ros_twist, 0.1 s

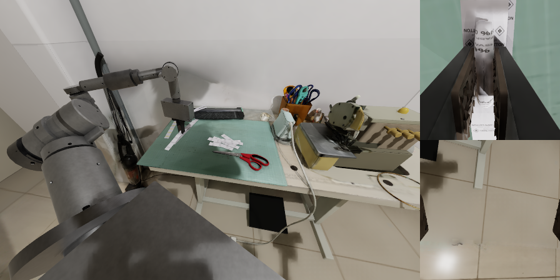R 446 -447 -87, 57 0 -82, 47 -82 32, 78. L 472 506 27, 0 0 -100, 21 -98 0, 9. Base. Head 35 39. Camera 70 33 436, 64 46 -62, 57 -82 -1

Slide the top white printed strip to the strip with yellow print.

right_twist: {linear: {x: 0.000, y: 0.000, z: 0.000}, angular: {x: 0.00, y: 0.00, z: 0.00}}
right_gripper: {position: 0.078}
left_twist: {linear: {x: -0.049, y: 0.017, z: -0.005}, angular: {x: 0.05, y: 0.03, z: 0.06}}
left_gripper: {position: 0.004}
cmd_vel: {linear: {x: 0.000, y: 0.000}, angular: {z: 0.00}}
head: {pan: 0.00, tilt: 0.00}
